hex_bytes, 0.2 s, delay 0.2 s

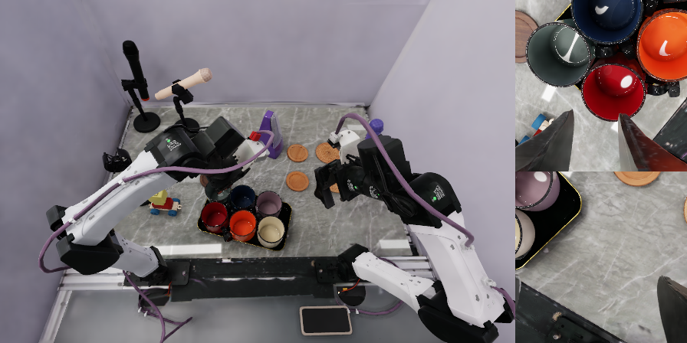R 204 555 297, -37 71 60, 85 0 52, 88. L -68 574 318, 35 87 35, 50 14 -85, 30. Camera 858, 2 86 51, 100 -2 0

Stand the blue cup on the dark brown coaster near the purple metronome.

80080080080080080000080578694B75F76989EA89
